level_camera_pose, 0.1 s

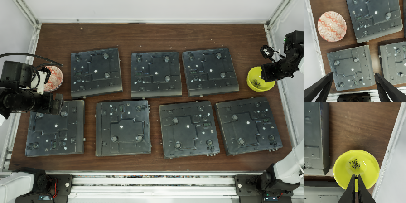R 458 785 415, -4 97 23, 98 -1 21, 4. L -355 699 267, 4 95 32, 99 0 -14, 88. Camera 861, 0 93 36, 100 0 0
R615696354496597523598499521004 L411675317504595532599500486088

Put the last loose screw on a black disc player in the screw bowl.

R615701354495597523599501517000
